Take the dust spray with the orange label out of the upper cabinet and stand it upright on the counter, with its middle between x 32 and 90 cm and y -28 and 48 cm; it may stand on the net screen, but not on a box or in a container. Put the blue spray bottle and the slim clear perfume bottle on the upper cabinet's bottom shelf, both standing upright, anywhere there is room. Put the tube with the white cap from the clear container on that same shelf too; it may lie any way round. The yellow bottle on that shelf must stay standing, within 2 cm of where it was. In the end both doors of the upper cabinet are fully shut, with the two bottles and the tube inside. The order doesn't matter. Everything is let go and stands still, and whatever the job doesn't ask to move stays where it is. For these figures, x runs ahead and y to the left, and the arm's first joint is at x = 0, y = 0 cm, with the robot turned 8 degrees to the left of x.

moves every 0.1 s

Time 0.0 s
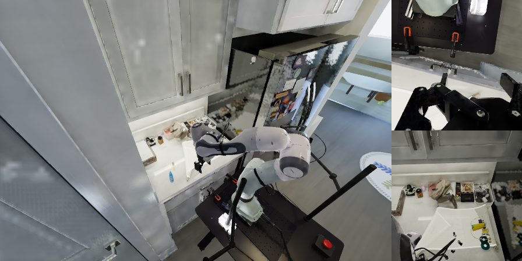C541 R515724405517597483432499427088e605627360

R492484516505501504460
R485467532509502508460
R479451547514503511462
R477441555516503513472
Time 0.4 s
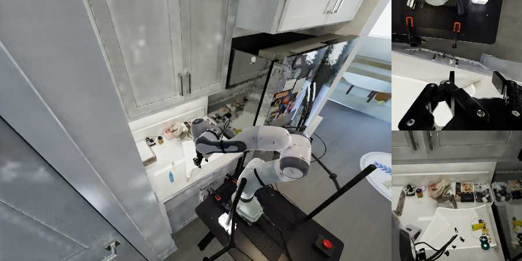C541 R511717413510599490431500428062e605627359

R477437557517504514482
R478436556517503514492
R479436556517503514500
R480436555517503514500
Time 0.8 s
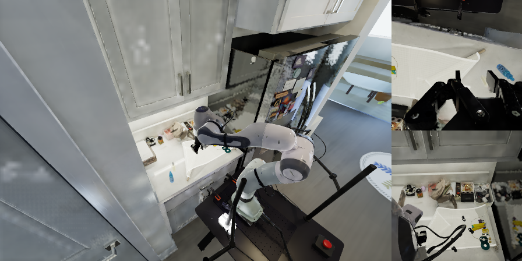C541 R504699428496600506428501430049e606628356

R482436554517503513500
R483435554518503513500
R485433553518503513500
R486431552518503513500
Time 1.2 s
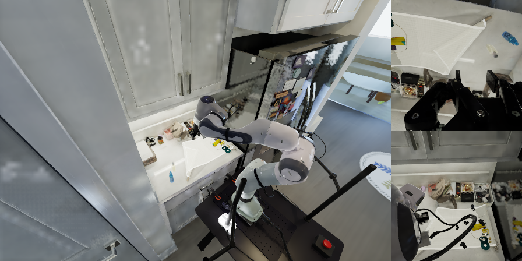C541 R498681443482596523425502433049e606629355

R489430550517503513500
R491429548517503513500
R493427547517503513500
R495426545518503513500
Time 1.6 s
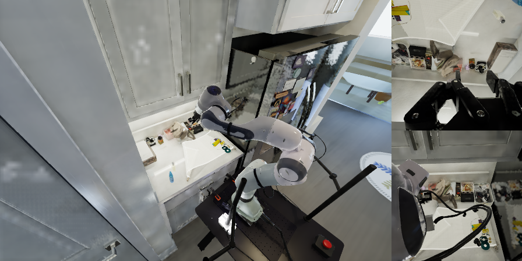C541 R495663455471588537423502436049e605629355

R498424543518503512500
R501423540517503512500
R504422538517503512500
R506421537517504512500
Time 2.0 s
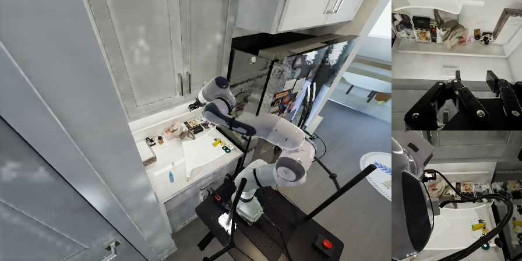C541 R494639467460574554420500440049e604628354

R507421537517504511500
R507421536517504511500
R506421536517504511500
R504422538517504512500
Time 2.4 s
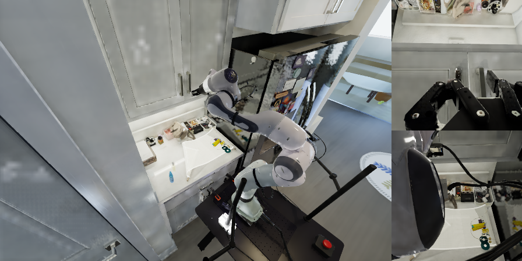C541 R497619475454561565418499443049e603628354

R502444529512503508500
R500467521507502504500
R498484513504501501500
R498490509
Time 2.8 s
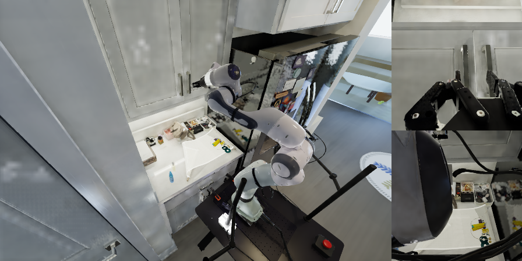C541 R497608480451551571417498444049e601627356

R500491508
R500491507
R501493506
R500496504
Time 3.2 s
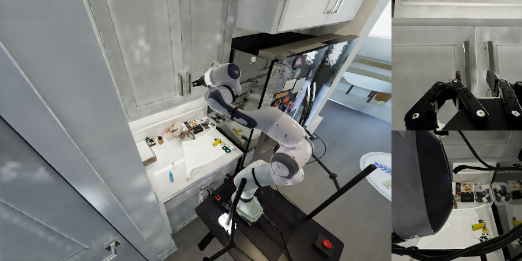C541 R497606482452550572417499445049e600627356

R500498502
hold
hold
hold
hold
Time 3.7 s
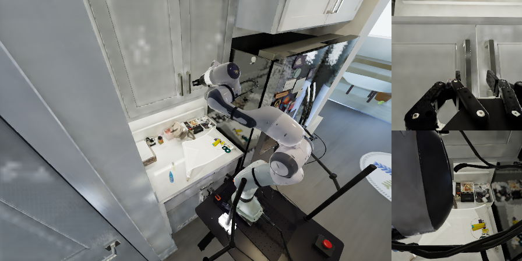C541 R497605483452550572417500445049e600626357

R493508510500500500487
R486516521500500500487
R484518523500500500489
R481523529
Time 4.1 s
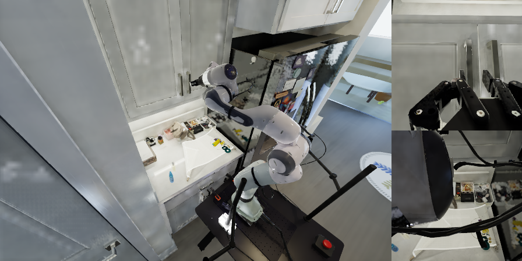C541 R494608487452550572417500445036e598625360

R479525531
R483520524
R485517521
R487513517
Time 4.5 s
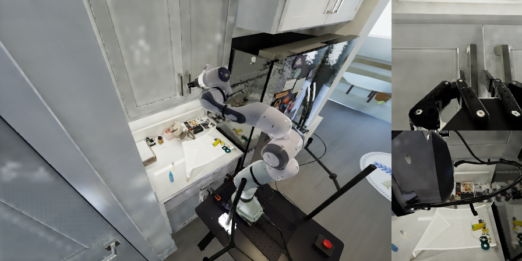C541 R489615495452550572417500444036e594623365

R491507510
R494503505
R496500501
R498498499
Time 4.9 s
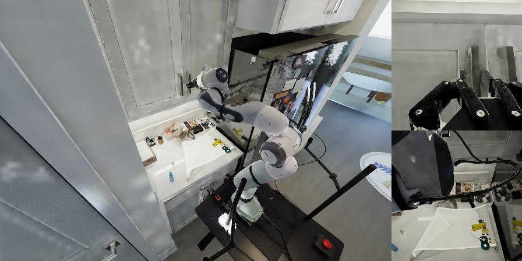C541 R487616498452550572417500444036e592623367

R499499498
hold
R500501499499500500465
R501501500499500500465
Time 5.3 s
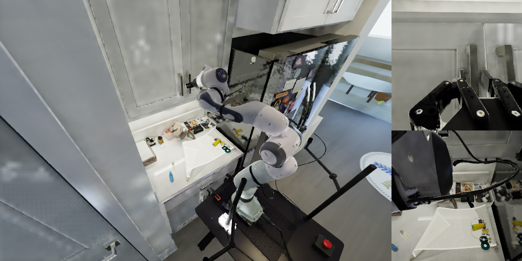C541 R487616497452550572417500445029e592623367

R501501500499500500467
R501501500499500500477
R501501500500500499486
R501501500500500499487
R501501500500500499487
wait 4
R509501490
R517501481500499499490
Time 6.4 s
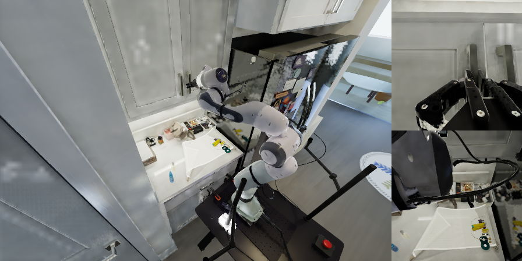C541 R487616497452550572417500445014e592623366

R528501470499498499490
R538501461500497500490
R543501457500496500490
R548501456500496501490
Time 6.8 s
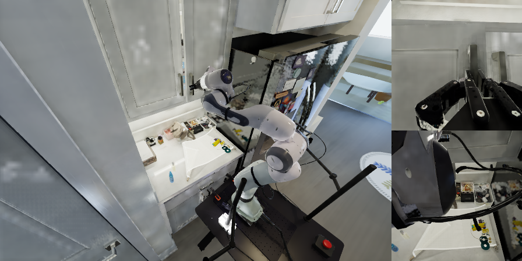C541 R494616490452551572417502444014e598625361

R551501457499496502490
R551501459499496502490
R553501462500496502490
R553501465500496503490
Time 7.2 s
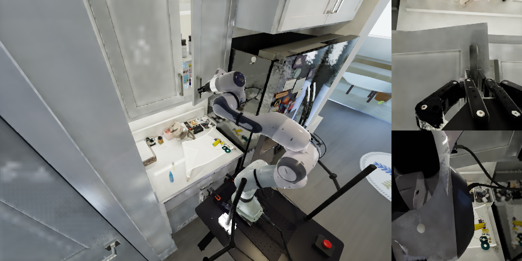C541 R506616480451551570419502442015e608631351

R553501468500495503490
R554501471500495503490
R554501474500495503490
R553501476500495503490
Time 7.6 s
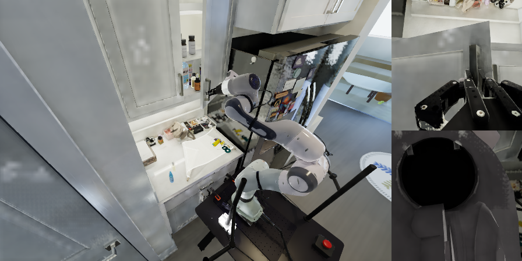C541 R520616472449552569420502440016e618638344

R554501480500495503490
R554501482500495503490
R553501485501495503490
R553501488501495503490
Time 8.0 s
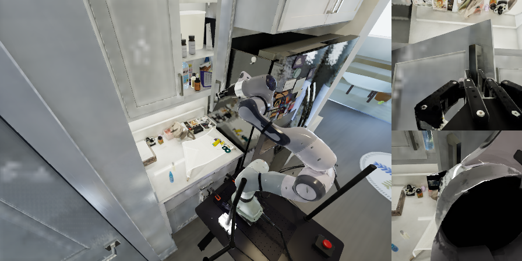C541 R533616467448552567422501438016e625646340

R552501490501495503490
R551501492501495503490
R550501495501495503490
R549501497501495503490
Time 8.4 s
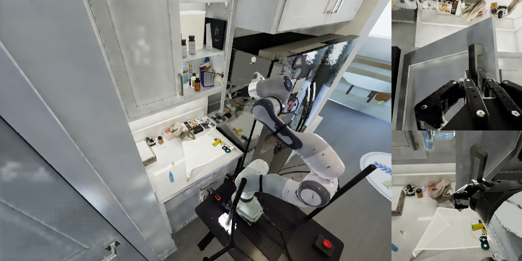C541 R548616465446552566423501436016e630653336

R548501499501495502490
R548502501501495502490
R548502503500495501490
R546502505500494501490
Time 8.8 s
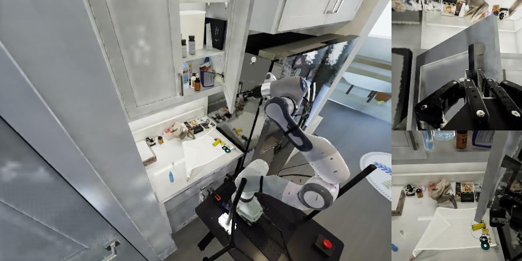C541 R565616465443550565424500435016e635659335

R545502507500494500490
R544502509500494500490
R540502509500494500490
R528502507500494500490
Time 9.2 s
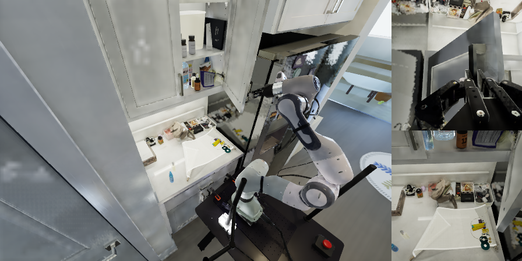C541 R580615468442550565425500433015e638661336

R522502506500494501490
R517502506500494501490
R516502506500494500490
R514502505500494500490
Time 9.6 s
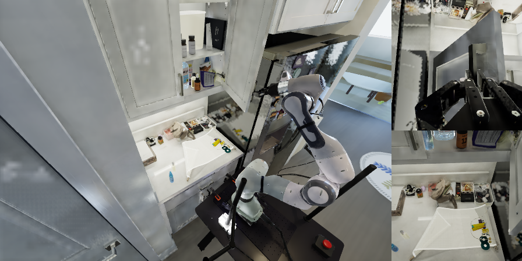C541 R586615470441550564427500432014e640662338

R512502505500495500490
R510502504499495500490
R508502503499495500490
R507502503499495500490
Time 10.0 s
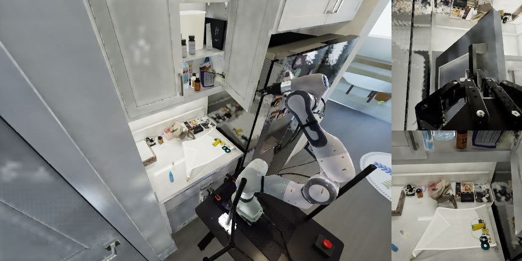C541 R590615471440550563427500431014e641662340

R508502503499496500490
R507502502500496500490
R505502501500496500490
R502502500500496500490
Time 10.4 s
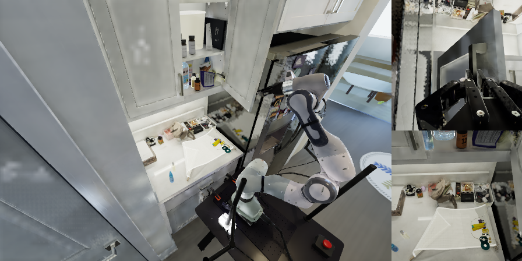C541 R592615472440549563428500431014e642662340

R501502499499496499490
R500503499499496499490
R500502499499496499490
R499502499499496500490
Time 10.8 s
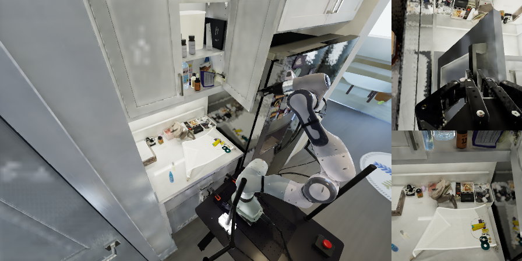C541 R592615472440550563427500431014e642662340

R499502499500496500490
R499502499500496500490
R499502499500496500514
R499502499500496500510
R499502499500496500510
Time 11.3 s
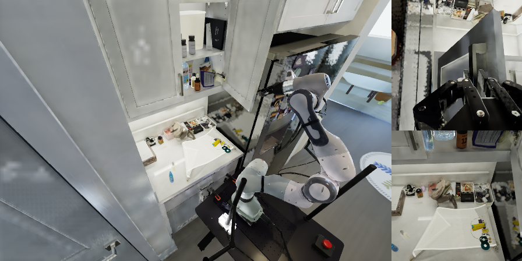C541 R593615472440550563428500431022e642662341

R498503499500496500500
R497503500500496500500
R495503501500496501500
R495501500500497501500
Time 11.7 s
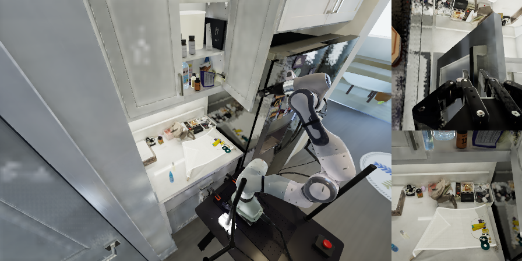C541 R593616472440551562429501430023e642662341

R496500500
R498499499
R499499498
hold
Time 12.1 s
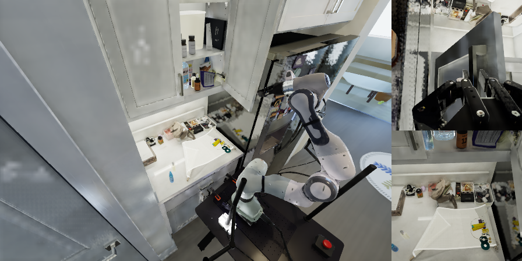C541 R592616472438550560430500428023e643663342

R510499488
R521500478
R530500469
R526500474
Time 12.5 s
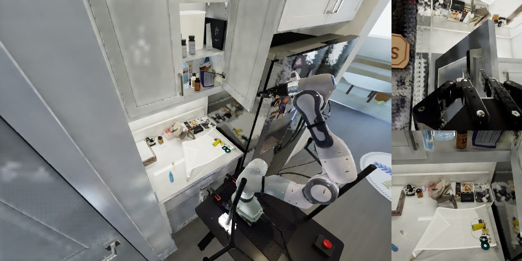C541 R597616467437550560431500428023e643666340

R509500469
R492501466
R481502463
R470503465
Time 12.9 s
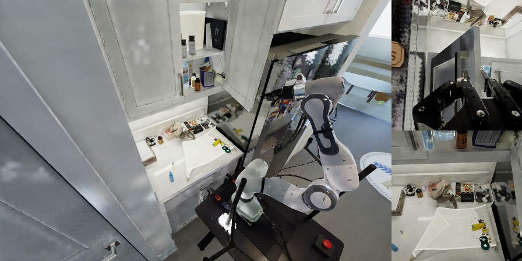C541 R597614457436549559432501426023e643670336

R463505469498504500500
R458506472498504500500
R468506482498504500500
R466503488498504500540
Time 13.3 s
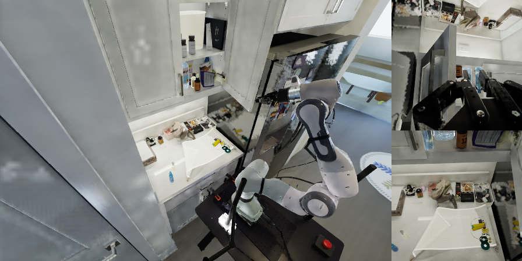C541 R586614448437551559432502426024e640671331

R463498493498504501540e483492487
R456495495498505501540e482487489
R466495500498506501534
R465492509498507500525
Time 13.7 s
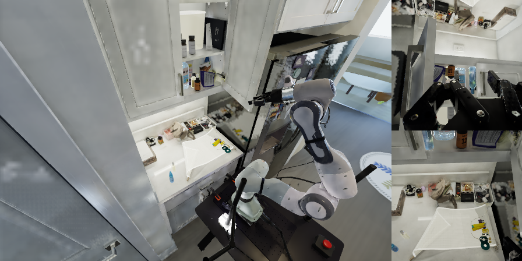C541 R577613444437552558433501426053e638670330

R462489516498507500516
R456485519497507500507
R465488519497506500500
R464486522497507499500
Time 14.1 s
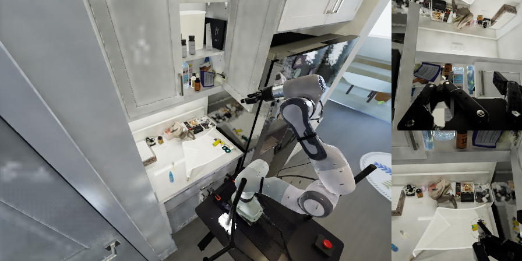C541 R565611445439554558432501427069e634664331

R464483526497507500500
R460480528497507500500
R468483525498506500500
R467485529497507499500
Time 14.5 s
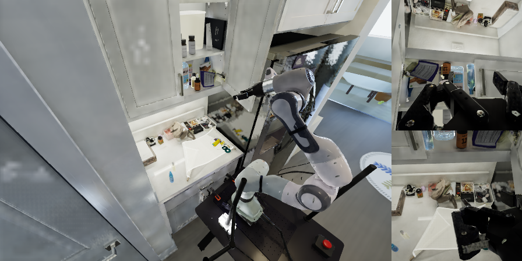C541 R556607450441556558430500428069e630656334

R466486533497507499500
R462486537497508499500
R470488532497507499500
R470490536497507499500
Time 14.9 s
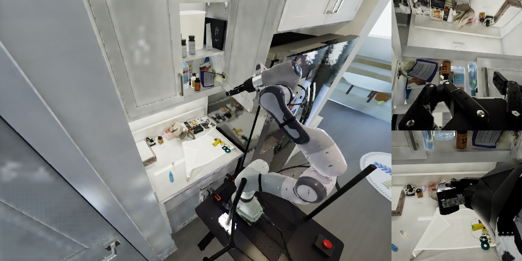C541 R547606456444559558428500430069e626647339

R471492541497508499500
R469492545497509499500
R476494538498508499500
R476495542498508499500
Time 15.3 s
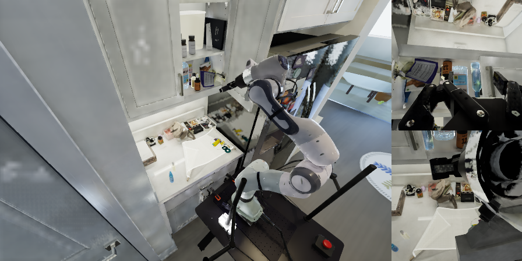C541 R540605464447562557426500432069e621640344

R477497545498509499500
R476498549498509498500
R481498541499509499500
R480498543499509499500
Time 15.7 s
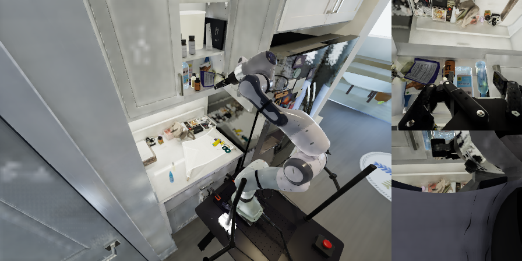C541 R533606473450565557424499435069e614634350

R479499546499509499500
R477500549499509499500
R482499542500508499500
R481501544501509499500
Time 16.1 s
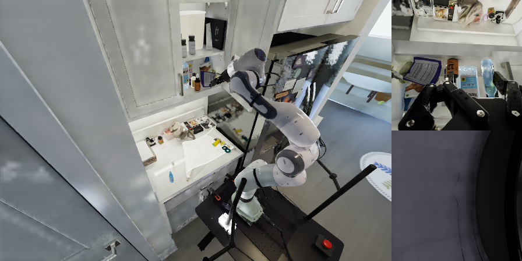C541 R526608484453567557422498438069e607628358

R481501546501509499500
R479502550501510499500
R484501542501509499500
R483502544502509499500
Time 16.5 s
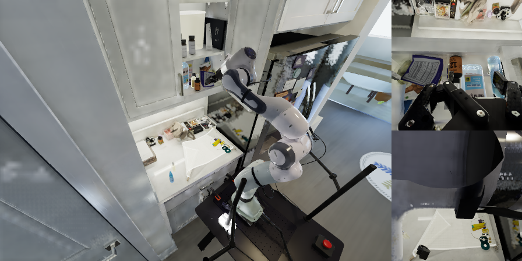C541 R521609493455568558420498440069e602625364

R483503547502509499500
R482503548503509500500
R485502542503508500500
R486502539502508500500
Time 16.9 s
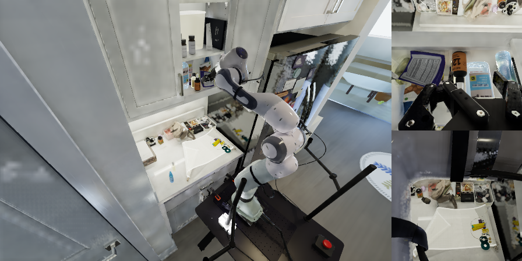C541 R515612504458568560417498444069e596623371

R489501535502507500500
R490499532503507500500
R492499530503507500500
R493499527503507500500
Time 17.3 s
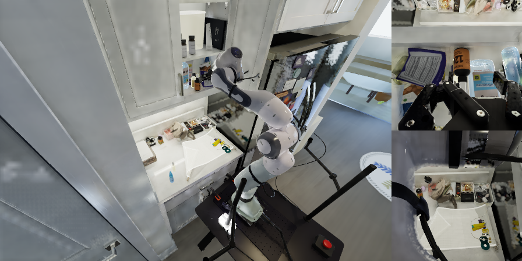C541 R512613510459568561416498446069e592622376

R494499524503506500500
R495498522503506500500
R496498520502506500500
R496498520502506500500
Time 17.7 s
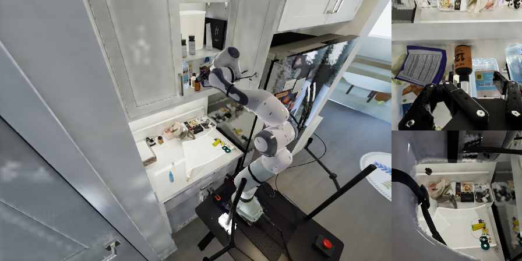C541 R510613513460568561415498447069e590621379

R496499520502505500500
R498499517503505499500
R499498515503505500500
R500497512503505500500
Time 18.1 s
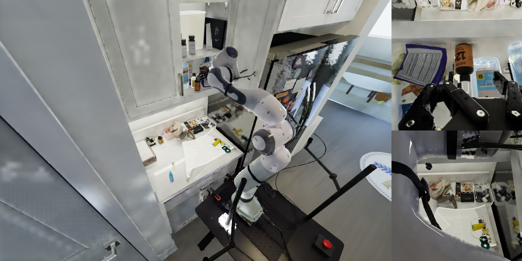C541 R509614515461568561415499447069e588621381

R501497511503505500500
R501497510503505500500
R501498510502504500500
R500499509502503500500
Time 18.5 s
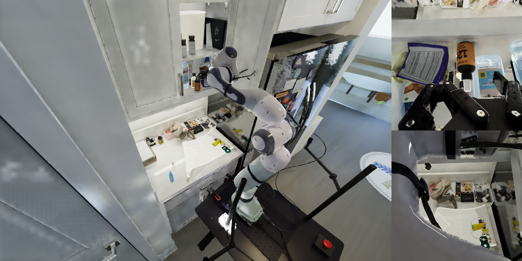C541 R510613517462568563414499449069e588621381

R500499506
R500499504
hold
hold
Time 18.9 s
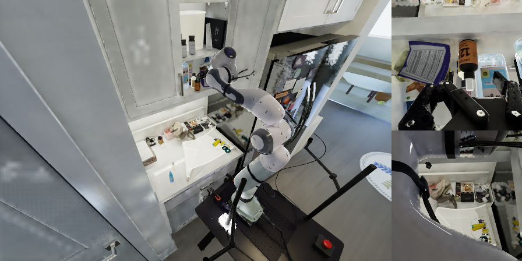C541 R509613518463567565413500450069e587621382

hold
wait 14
R495512508
R489522517
R487525520
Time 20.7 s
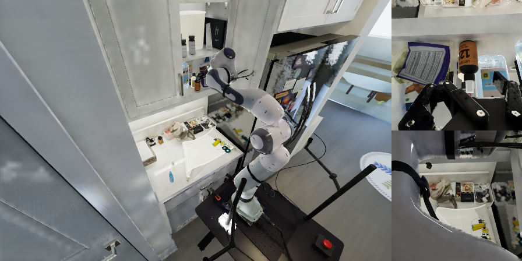C541 R508615520463567564413500450069e586621382

R484528527
R484527528
R486525526
R490517520
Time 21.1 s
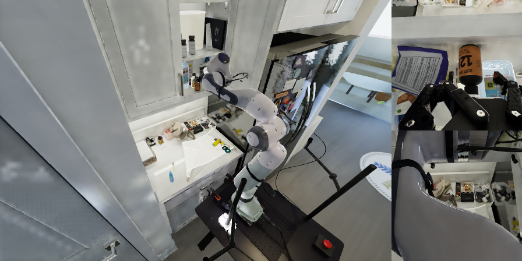C541 R505623526464568564413501450069e584621386

R492513517
R493510514
R493509513
R493508512
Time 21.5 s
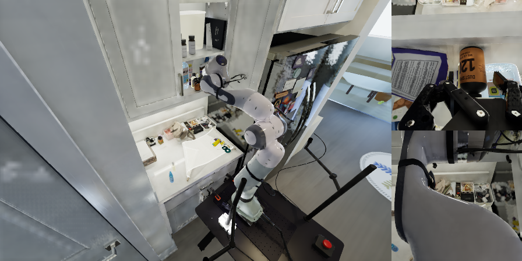C541 R502627530464568564413501451069e582622389

R495505509
R496503507
R498500505
R498499504
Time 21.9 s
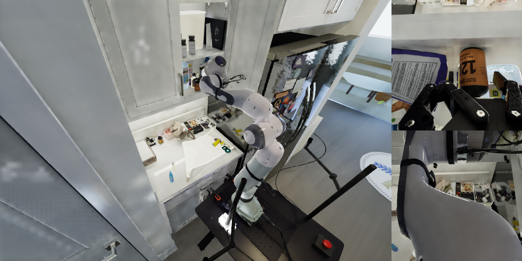C541 R502628531465568564413501451069e581622390

R498499504
R498499503
R498500503500500502460
R498501502500500501460
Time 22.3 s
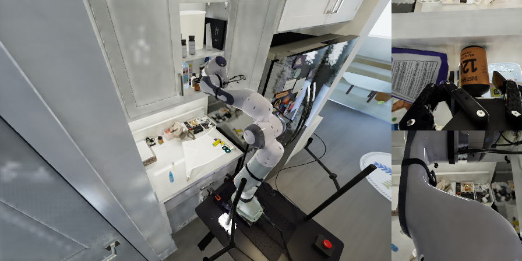C541 R502628532464567565413500451062e581622390

R498501501500499501460
R498501500500499500460
R499500499500499500460
R499500499500500500460
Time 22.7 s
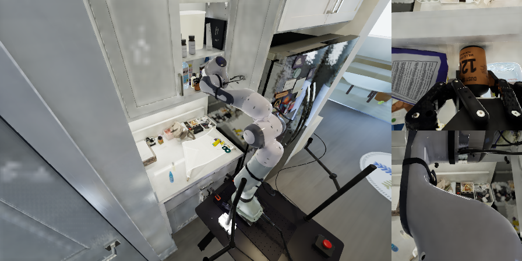C541 R501628532463567565413500451047e581622390

R499500499500500500460
hold
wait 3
R501493500
R501485500
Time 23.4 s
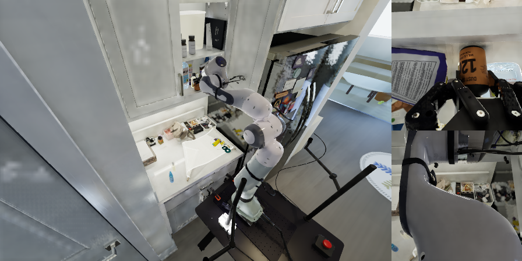C541 R501628532463567565413500451047e581622391

R501485500
R501487500
R501491500
R501495500
